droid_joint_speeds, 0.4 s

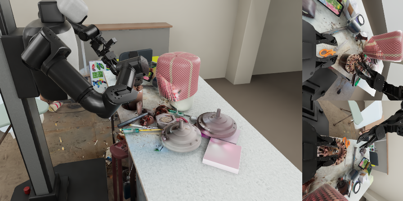R joints -51 -29 60 -115 -36 54 33, 376 132 141, 0 77 -64, 100 -1 -1, 29. L joints -78 113 -99 -141 67 25 -11, 335 296 146, 53 -46 -71, -66 -76 0, 38. Camera 197 -1088 720, 21 85 -49, 97 -23 2

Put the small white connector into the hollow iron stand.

[-0.09, -0.35, -0.30, -0.34, -0.26, 0.17, 0.15, 0.68, 0.00, 0.00, 0.00, 0.00, 0.00, 0.00, 0.00, 0.59]
